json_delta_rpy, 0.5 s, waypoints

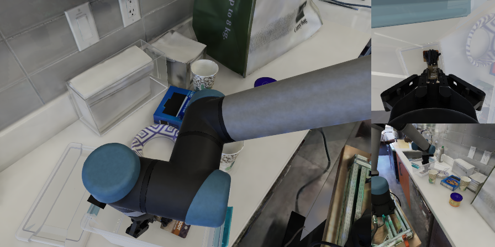R 429 375 35, 7 -19 -98, 36 -91 20, 23. Camera 223 471 607, 46 -44 -77, -69 -72 0

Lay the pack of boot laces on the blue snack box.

{"arm": {"position": {"x": 0.5, "y": 0.7, "z": 16.9}, "rotation": {"roll": -0.1, "pitch": -0.4, "yaw": -0.3}, "grip": 0.00}}
